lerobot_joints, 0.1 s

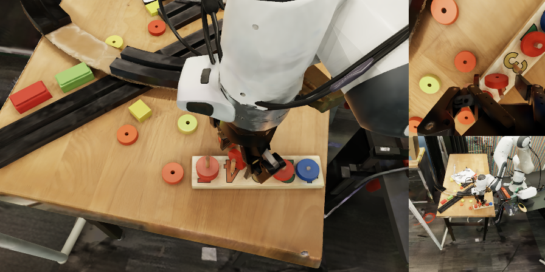R joints 12 16 7 -139 -5 157 -13, 466 169 38, 0 0 -100, -59 80 0, 54. Camera 519 388 544, 0 -46 -89, -100 -1 0
{"j1.pos": 12.1, "j2.pos": 16.4, "j3.pos": 7.1, "j4.pos": -139.1, "j5.pos": -4.7, "j6.pos": 156.7, "j7.pos": -13.1, "grip.pos": 66}

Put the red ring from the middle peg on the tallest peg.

{"j1.pos": 11.9, "j2.pos": 16.8, "j3.pos": 7.3, "j4.pos": -138.5, "j5.pos": -4.3, "j6.pos": 156.5, "j7.pos": -13.7, "grip.pos": 66}
